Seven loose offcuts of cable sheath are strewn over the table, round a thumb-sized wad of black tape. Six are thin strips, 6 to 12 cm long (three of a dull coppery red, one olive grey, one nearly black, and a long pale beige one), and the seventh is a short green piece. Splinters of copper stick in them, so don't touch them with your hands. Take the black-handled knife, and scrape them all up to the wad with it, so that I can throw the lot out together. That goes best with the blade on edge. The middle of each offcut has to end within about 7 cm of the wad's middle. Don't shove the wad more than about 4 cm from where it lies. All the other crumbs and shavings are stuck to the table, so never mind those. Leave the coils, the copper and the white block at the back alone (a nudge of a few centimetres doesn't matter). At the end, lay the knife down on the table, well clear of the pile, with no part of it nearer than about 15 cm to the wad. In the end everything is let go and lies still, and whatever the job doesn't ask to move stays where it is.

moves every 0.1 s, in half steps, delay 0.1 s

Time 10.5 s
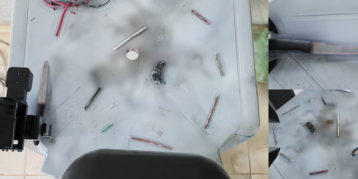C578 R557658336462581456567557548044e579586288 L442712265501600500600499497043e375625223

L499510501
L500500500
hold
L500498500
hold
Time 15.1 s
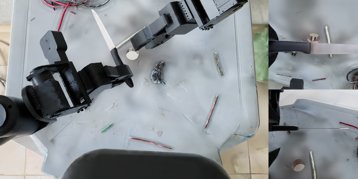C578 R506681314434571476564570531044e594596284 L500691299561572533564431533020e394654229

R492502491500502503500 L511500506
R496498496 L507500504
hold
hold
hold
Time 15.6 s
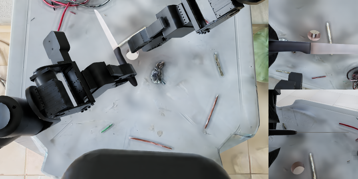C578 R504682313433571477564571531044e595598283 L502691300562571533562430534020e395655229

R492508494
R482518490
R479524484497498500500
R479522484
R483520491
R487518493
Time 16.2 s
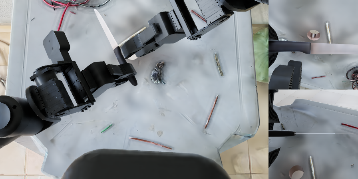C578 R500686311433570476563571531044e593600284 L502691300562571533562430534020e395655229

R492512494
R493508493499500499491
R492510494499500499491
R490512493500498500493
R489512494
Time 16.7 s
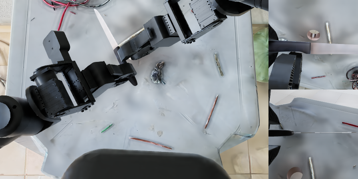C578 R498689310433570476564571530037e592602285 L502691300562571533562430534020e395655229

R492508497
R496504496499500499465
R500502500499502499465
R500502500500500500476
R503504503501500499488
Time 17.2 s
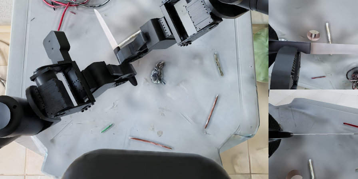C578 R496690309433570475563571530014e591603285 L502691300562571533562430534020e395655229

R503504503501500499488
R503504503501500499488
R503504503
R504502501
R504502501
R504502501
R501502501
R501502501
R504502501
R504502501
L500498500501500499523
L500498500501500499523
L500500500500500500519
R496496499 L497506500499500501508
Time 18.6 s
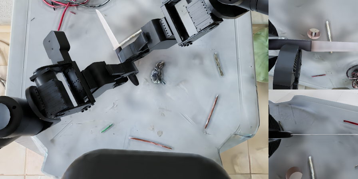C578 R497691309434571476564570531014e591603285 L503690300563570534562429533037e395655229

R496496499 L497504500
R497496500
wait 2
L483484491
L468466484
R501500504503494500490 L451462484500500503500
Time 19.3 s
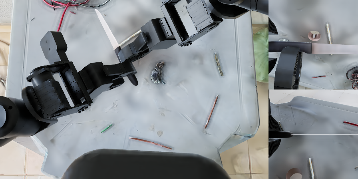C578 R497690309434571476564571530014e591603285 L500689299562571533562429534041e393652228

R503502509506490497490 L439468483498502507500
R503502511506490497490 L444474488498502507500
R504502513509484497490 L441488493498504510500
R508504517513480496490 L432500496496506513500
R505502520513480496490 L426506501494506517500
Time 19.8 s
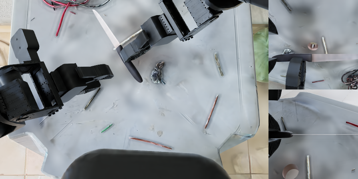C578 R498691311438573472561567541014e587602287 L485683295558576529568435534041e381639225

R504500513507490499490 L455504505497502511500
R503502511509488497490 L456502503498502510500
R508504514510482496490 L439506497496506513500
R505502517513480496490 L425508503494506517500
R507504513509488497490 L453504503496502510500
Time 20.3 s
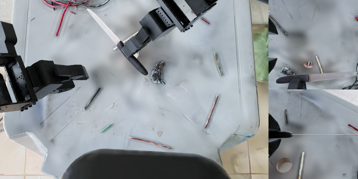C578 R500692315444577470555562556014e582600289 L470685295550583523577445533041e375625225

R504504510507488496490 L455502505497502508500
R508506514511482495490 L439504497496506513500
R508504517513480496490 L424506504494504517500
R505502511507488499490 L455502505498502510500e494480497
R505504511509488497490 L455504505498502510500
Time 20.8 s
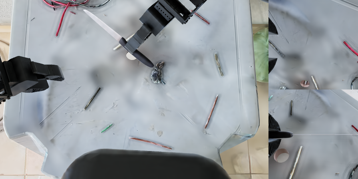C578 R502693318450581470548555568014e578598290 L456686295542589517583455532041e372615225

R508506517511482495490 L439508495493506513500
R507504516511480495490e486502503 L425508500493506515500
R504502510509488497490e496506501 L453504503498502510500
R503504511510484499490 L459502503497502508500
R511508520514472495490 L449504499494504511500
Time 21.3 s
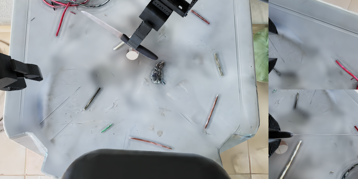C578 R504694322457586471539547579014e575597290 L442687294533594512588465530041e371609225

R512508521517468495490 L465502506498502507500
R514508526519468493490 L489500503
R517510523519468493490
R510508521519468493490e493502501
R514508523519470493490e499504501
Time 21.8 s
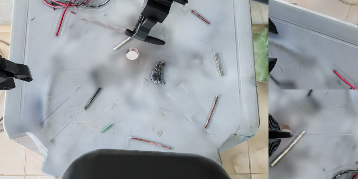C578 R507696328470592475516531594014e571595291 L437688294530595510590469530041e371608225

R507508519516470496490
R514510520516468493490
R514508523519468493490
R512508521519468493490
R515510521517468492490
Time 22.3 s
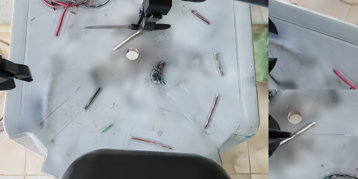C578 R510698335481597484490514598014e570594291 L437688294530595510590469530041e371608225

R514512523517468495490e507512499
R514512526517468495490e513516499
R514518523516470496490
R512518524517472495490
R514514517510484496490
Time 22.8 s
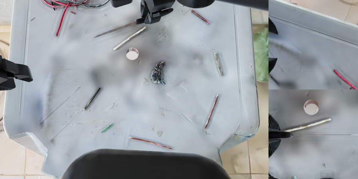C578 R514701342489599496462499592014e571596291 L437688294530595510590469530041e371608225

R510512513507486496490
R508512517510484496490
R508514514507484496490e507518499
R508512511506488497490e510520499
R504508507503494500490
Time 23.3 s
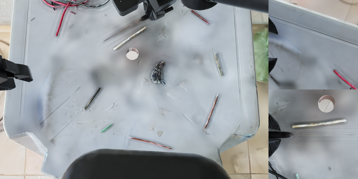C578 R517703347493600503449494586014e572597291 L437688294530595510590469530041e371608225

R503506509504492499490
R505508511507490499490
R505510509507488499490
R506508506504492499490
R506506503e507512499
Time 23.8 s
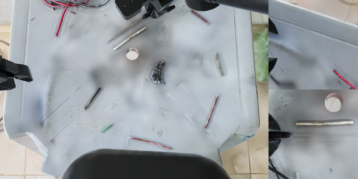C578 R517705349493600507442490581014e572599291 L437688294530595510590469530041e371608225

R504504501e507512499
hold
hold
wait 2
R501506496
R502510493
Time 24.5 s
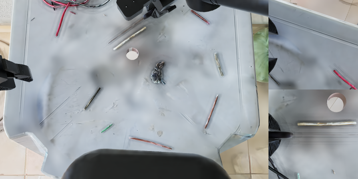C578 R518705349493599508441490580014e573600291 L437688294530595510590469530041e371608225

R502510493
R501512496499498499490
R503514497
R501512499
R500510500e506516497
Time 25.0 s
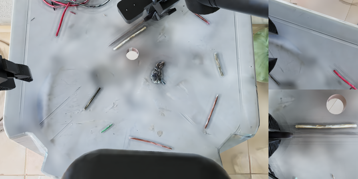C578 R518707348494600507441490580014e573601291 L437688294530595510590469530041e371608225

R500510500e507518499
R500510497
R501508499
R501508501
R501510501
